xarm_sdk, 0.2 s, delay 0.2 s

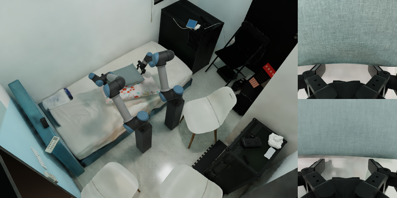R 624 -198 595, 13 52 -84, 99 -11 9, 85. L 690 231 615, -18 -50 -85, -98 18 10, 85. Camera -857 917 2775, 42 -36 -83, -65 -76 1
right.set_servo_cartesian([624.2, -198.2, 595.0, 174.2, -32.0, 86.8])
right.set_gripper_position(850)
left.set_servo_cartesian([690.1, 230.7, 615.0, 173.3, -31.6, -96.7])
left.set_gripper_position(850)

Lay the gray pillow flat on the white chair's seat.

right.set_servo_cartesian([626.6, -195.8, 618.9, 173.6, -32.0, 87.3])
right.set_gripper_position(849)
left.set_servo_cartesian([692.0, 225.9, 640.6, 174.1, -31.7, -97.4])
